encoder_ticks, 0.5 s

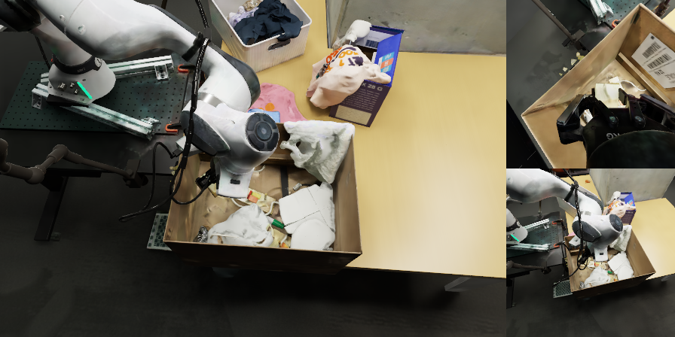R joints -54 40 25 -87 -19 100 17, 475 -354 245, -38 16 -91, 62 77 -13, 56. Camera 621 -731 1046, -5 46 -89, 99 10 0
1435,2508,2327,1057,1827,3181,2236,56

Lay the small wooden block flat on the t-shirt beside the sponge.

1439,2396,2368,996,1930,3126,2372,17
